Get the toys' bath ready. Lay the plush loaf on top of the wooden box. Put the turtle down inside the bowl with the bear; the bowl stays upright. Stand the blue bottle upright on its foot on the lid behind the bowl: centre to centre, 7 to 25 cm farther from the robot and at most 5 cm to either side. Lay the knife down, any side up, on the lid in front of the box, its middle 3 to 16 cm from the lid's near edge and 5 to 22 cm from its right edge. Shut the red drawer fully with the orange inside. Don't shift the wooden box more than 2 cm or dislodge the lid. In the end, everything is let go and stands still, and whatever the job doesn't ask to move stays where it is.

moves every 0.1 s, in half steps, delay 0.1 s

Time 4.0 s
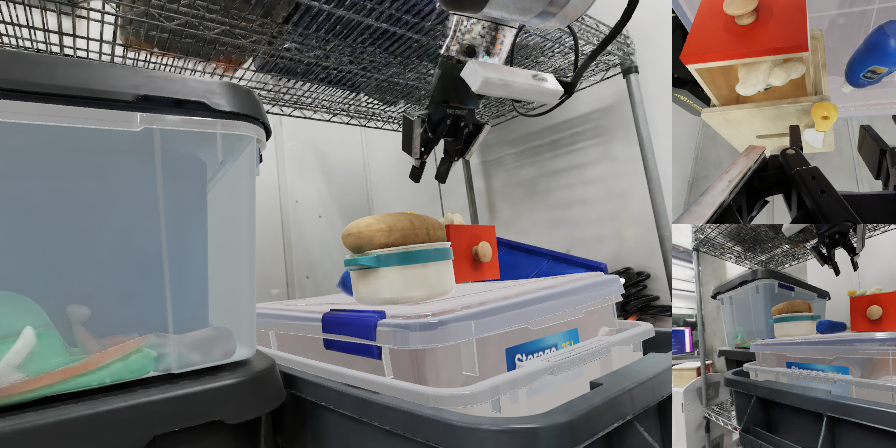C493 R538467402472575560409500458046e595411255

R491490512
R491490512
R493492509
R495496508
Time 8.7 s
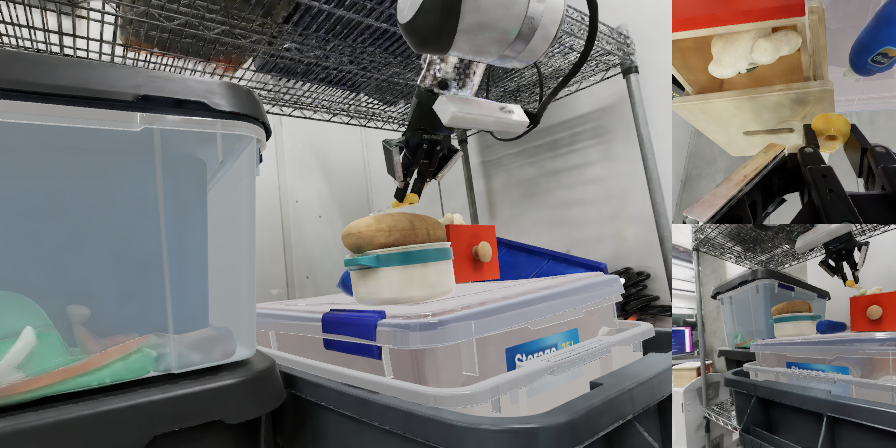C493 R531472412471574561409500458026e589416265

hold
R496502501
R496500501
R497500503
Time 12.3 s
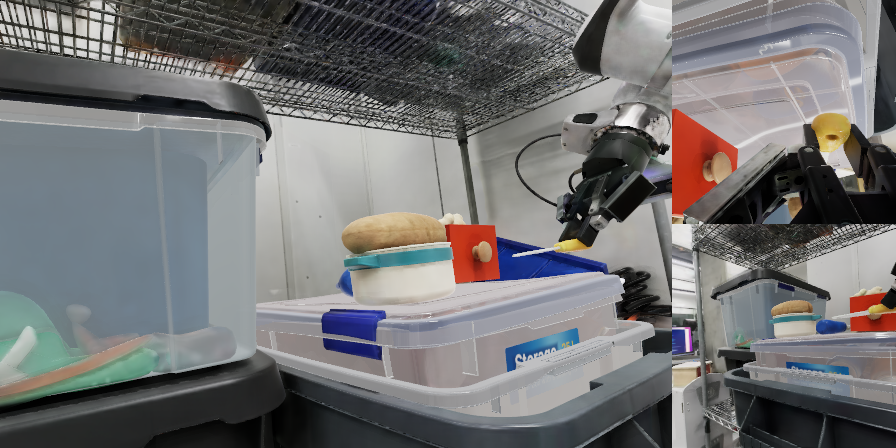C493 R580497386435573480527497404026e607425282

R514526516506482504490
R513520512504484505490
R511516513505486507490
R511514513505488507490
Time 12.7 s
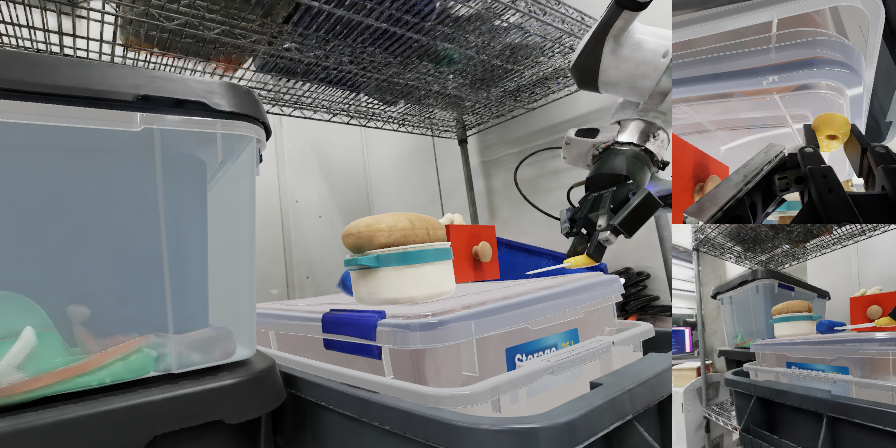C493 R582502386437574476533497406026e607428286

R511514513505488507490
R510514511505488507490
R509512512505488507490
R504506511505490507490
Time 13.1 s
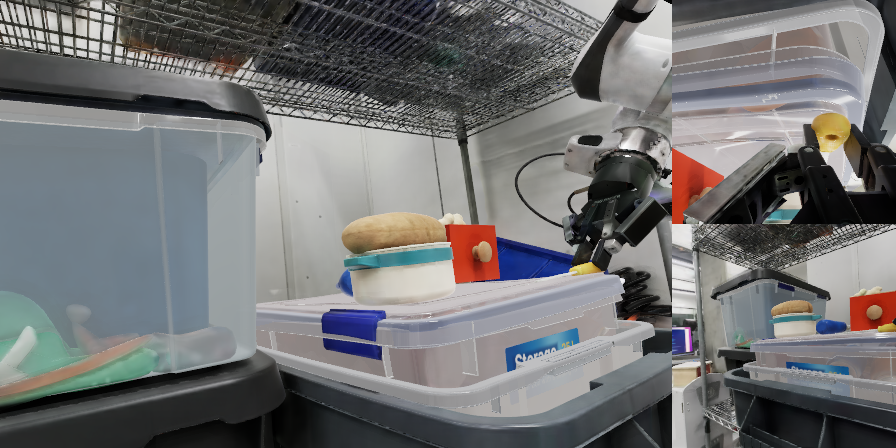C493 R584505386438574474536497407026e608430288

R502502512505492507490
R502500512505494507490
R502500512505494507490
R502500512505494507490
R502500512505494507490
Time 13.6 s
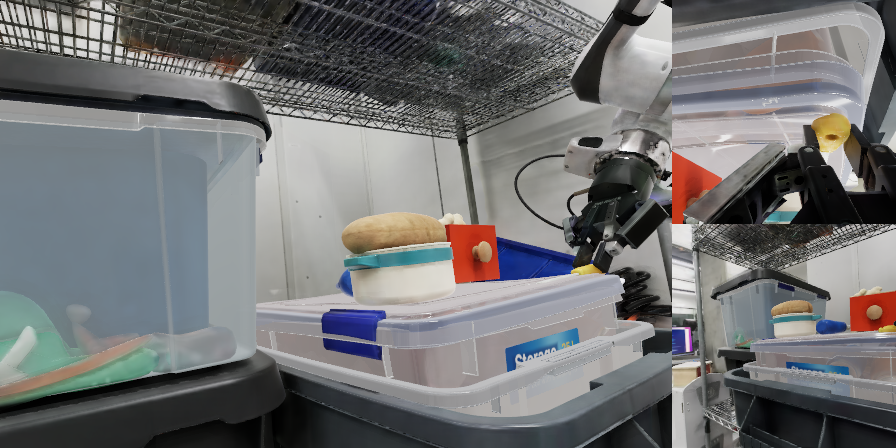C493 R584505386438574474537498407026e608430288

R502500510502496506490
R501500508
R499500504
R497500503
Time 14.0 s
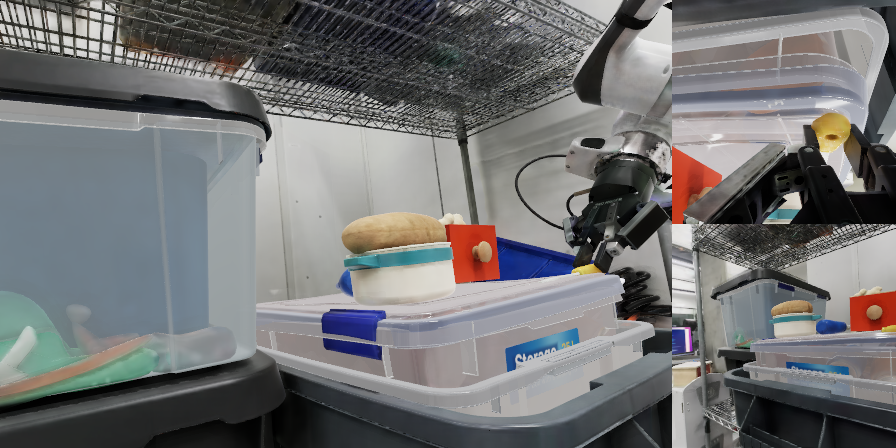C493 R585505387437573473539500408026e609432290

R496500501
R496500501
hold
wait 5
R497500499500500500516
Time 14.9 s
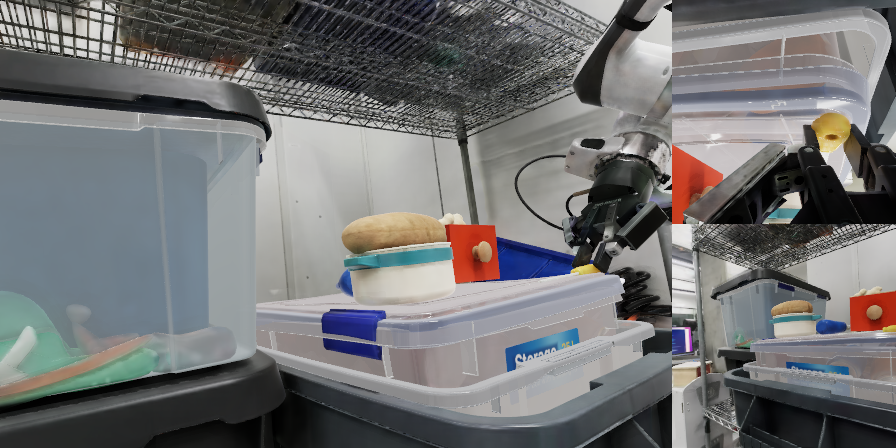C493 R584505388437573473539500408026e609432290

R498500501500500500516
R494470500500500500516
R489438500500500500509
R465426491
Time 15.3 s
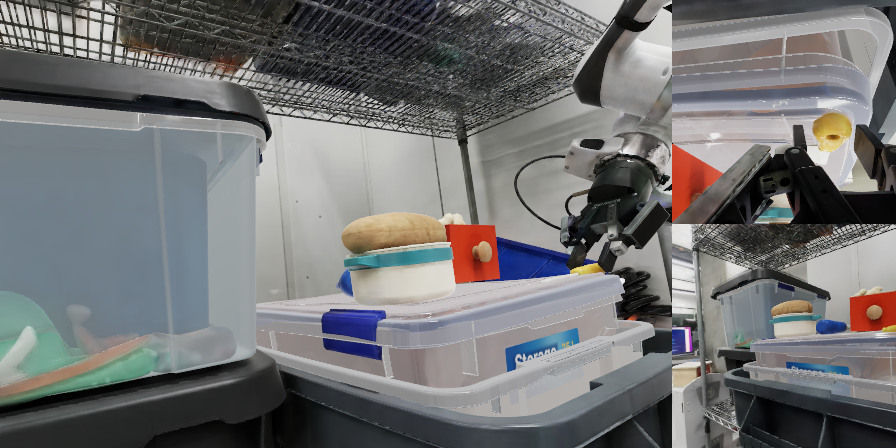C493 R584505388437572473540500408042e609432290

R444424482499500498500
R431434474
R420444467499498496513
R416452463499498496513
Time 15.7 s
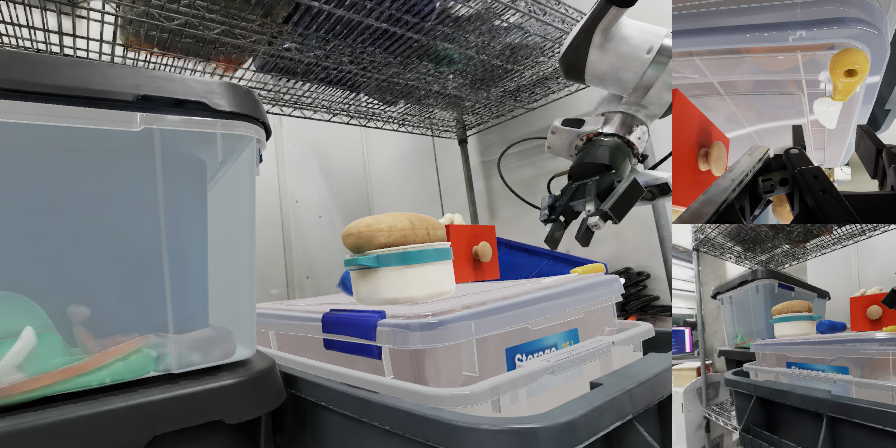C493 R576496387437572473541501409043e607430288

R419460459499500496511
R421462459499502496514
R422464460501504496512
R425466464501504496510
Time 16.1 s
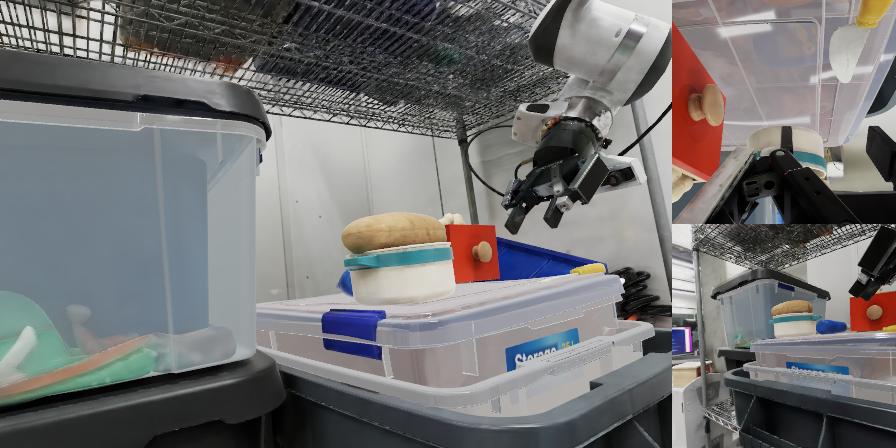C493 R563490383438572470544500410062e603427285

R421466465502506495514
R419466466503506497513
R422466467503506497510
R422466467503506497500
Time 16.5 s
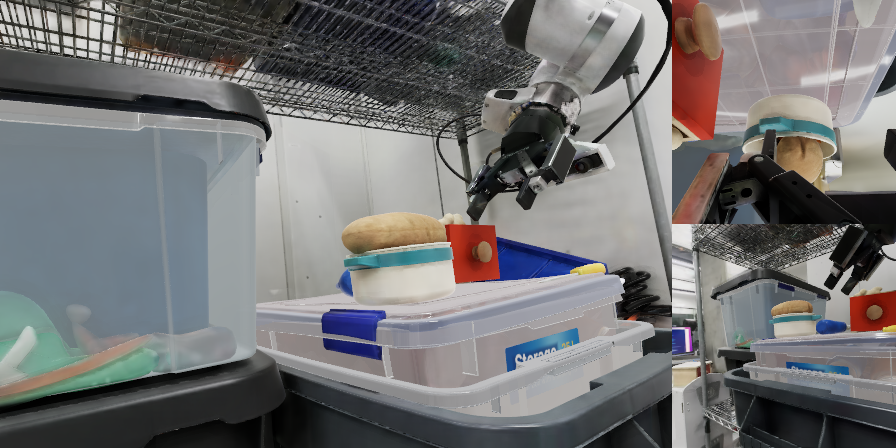C493 R550485379439573469545500411080e600425282

R424466468501506497500
R430470470501506497500
R449478476501506497500
R456490480503506497500
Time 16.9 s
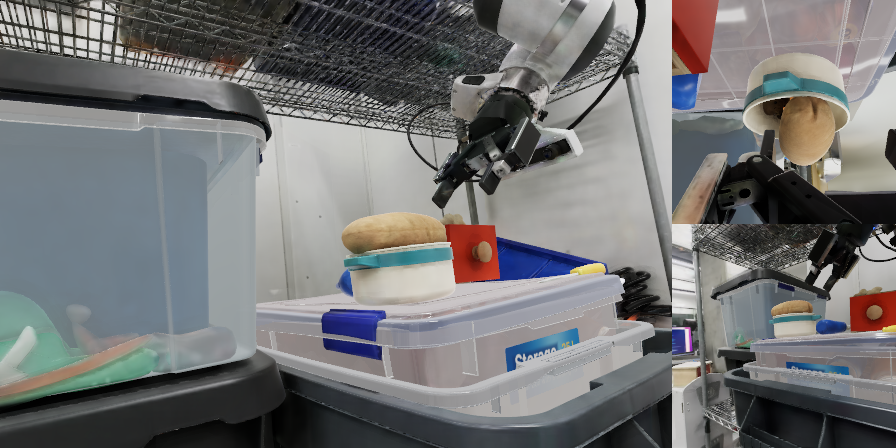C493 R538480375439573468546499411080e597423279

R463500481503506497500
R468504482501506497500
R470506483501506497500
R475504484502506499500
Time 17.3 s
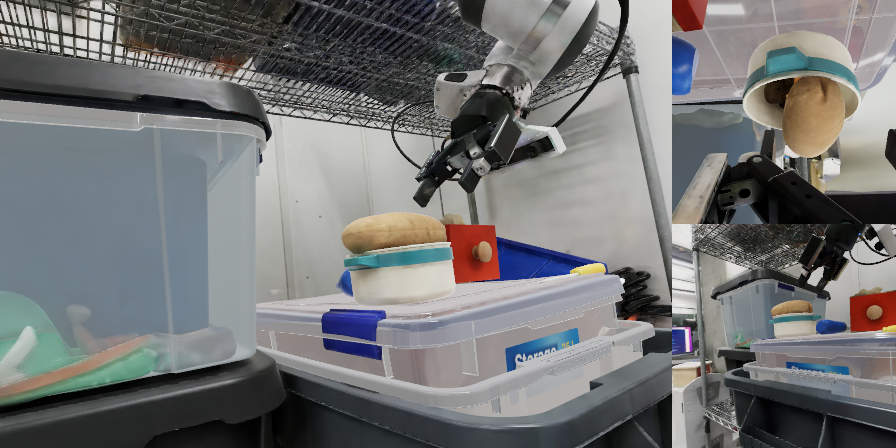C493 R532480374440573468546499411080e595422278

R480502486504506499500
R482500485504508499500
R482500485504508499500
R482498485503506497500
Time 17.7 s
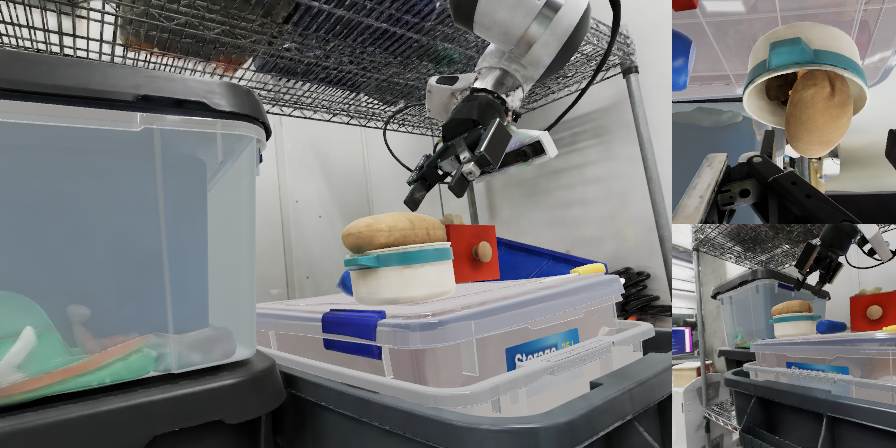C493 R529481373440573468547499412080e595422278

R486498486501506497500
R491498488503506497500
R497498491503508497500
R499498492504508499500
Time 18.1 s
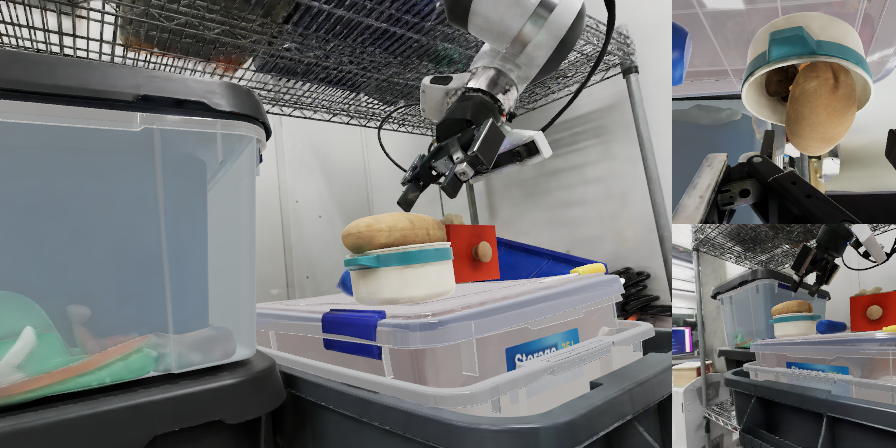C493 R527481372440573467547499412080e594422277

R501496491504506499500
R501496491504506499500
R501496491
R501498491
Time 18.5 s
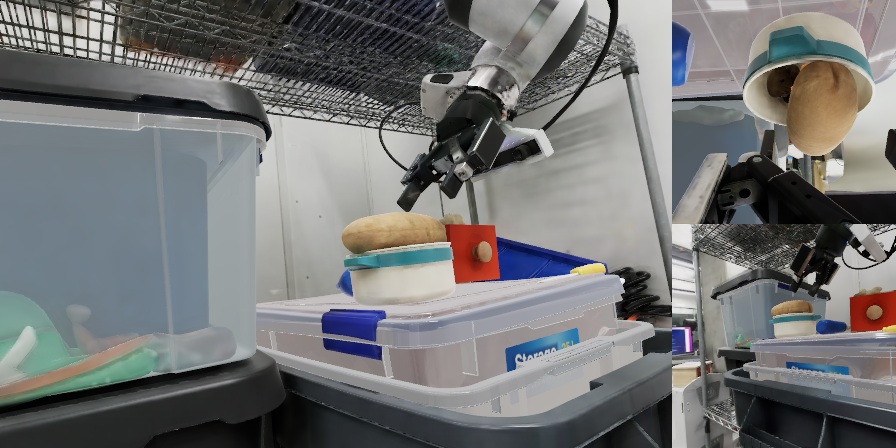C493 R527481372440574469545500411080e594421276

R501500496
hold
R501504502
R501504504
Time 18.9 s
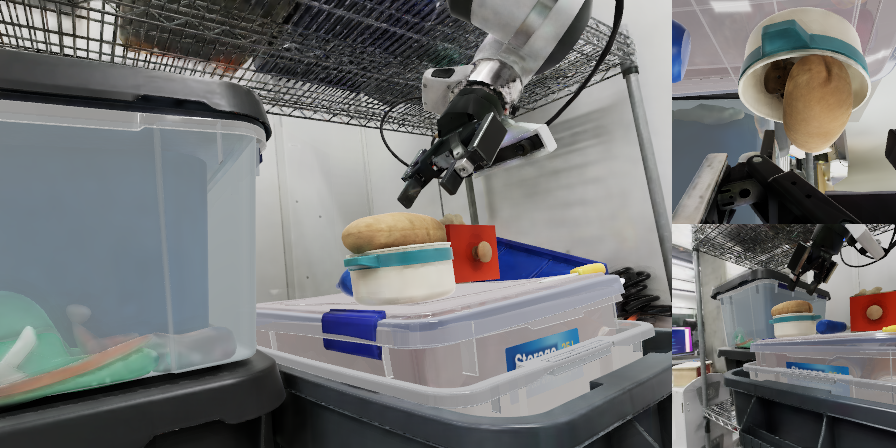C493 R526480370439574471544500410080e595420273

R501502504
R501502504
R501502504
R501502504
R501502504
R501502504
R485518499499502498500
R469534492499506498500
R461546487499506498500
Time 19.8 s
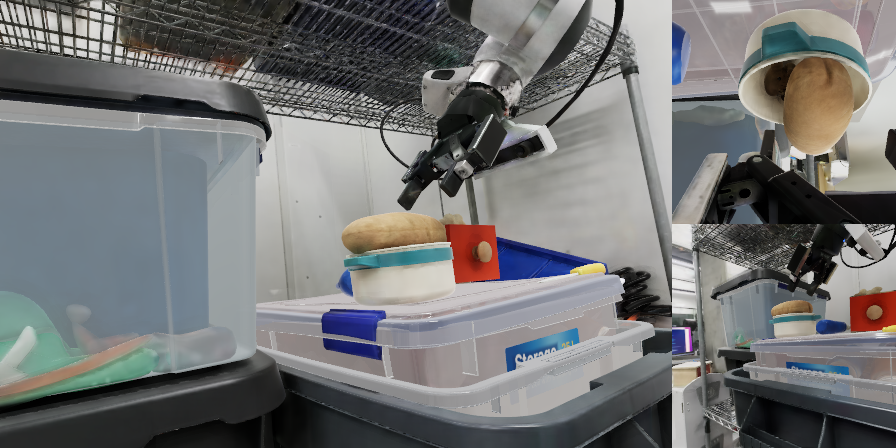C493 R526481370439574471543500410080e594420273

R459548481
R465540481
R470532483
R476524486
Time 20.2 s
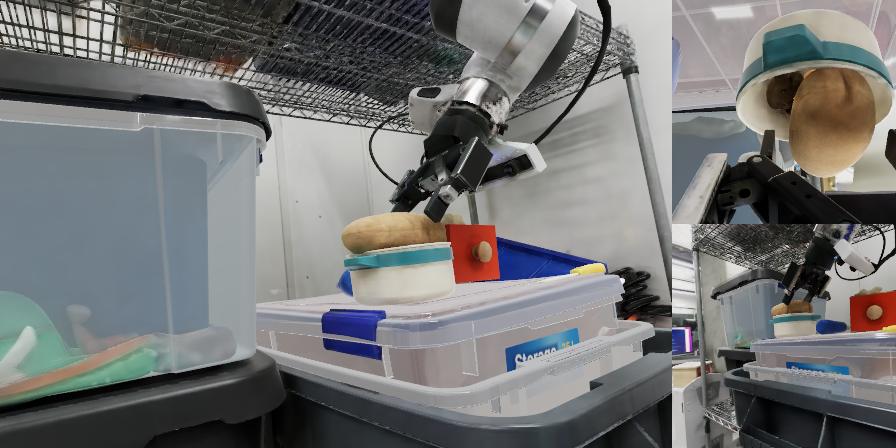C493 R520489369440575472542500409080e592420273

R477518485
R483510489
R486504490
R493494494498502505474
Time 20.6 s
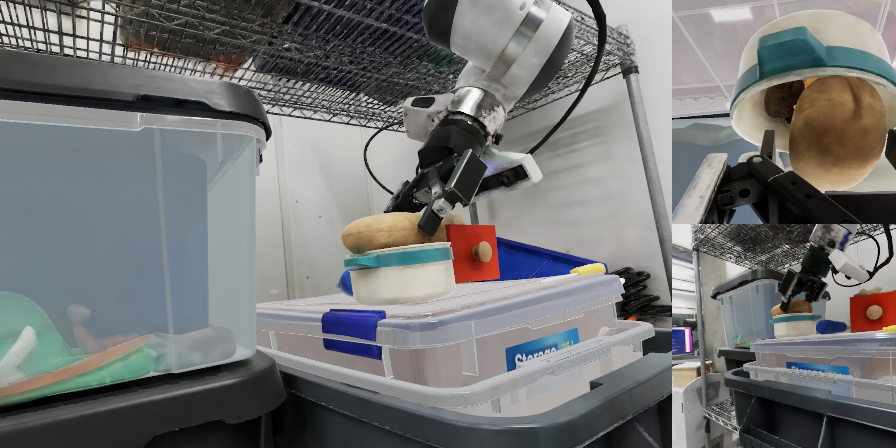C493 R518492368441576472542499409080e592420273

R497490497498502505474
R499490496499502504477
R499490496499502504486
R499490496
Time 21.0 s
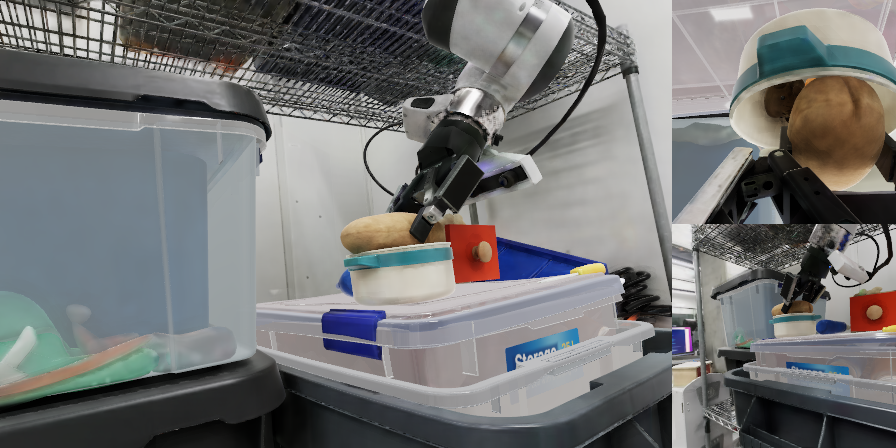C493 R518492368440575472542499409056e592420273

R498490494
R498478494
R498464494
R501444496499502503460
